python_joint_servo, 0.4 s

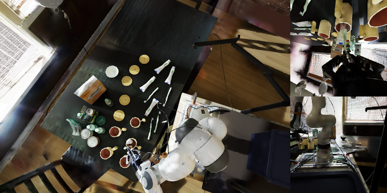R joints 30 13 29 -140 -76 110 142, 395 273 226, 72 -48 -50, 49 86 -12, 11. Camera 321 139 1337, 8 -23 -97, -95 -32 0
arm.servo_j([0.528, 0.233, 0.509, -2.436, -1.323, 1.912, 2.483])
arm.gripper.move(0.011)

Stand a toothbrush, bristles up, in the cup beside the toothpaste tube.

arm.servo_j([0.535, 0.337, 0.495, -2.409, -1.382, 1.899, 2.517])
arm.gripper.move(0.000)
